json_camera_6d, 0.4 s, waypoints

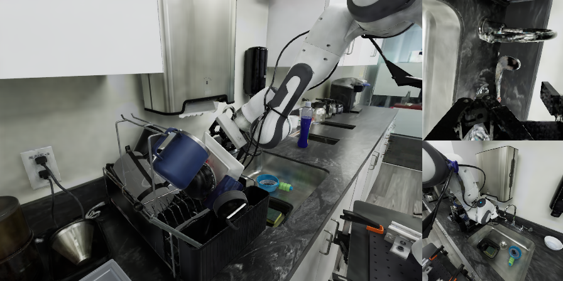R 8 18 886, -61 51 60, -58 -81 10, 56. Camera 472, -1 -94 -34
{"arm": {"position": [0.008, 0.018, 0.886], "rotation": [-0.539, 0.291, -0.790, -0.580, -0.808, 0.098], "gripper": 0.056}}

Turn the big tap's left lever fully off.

{"done": true}
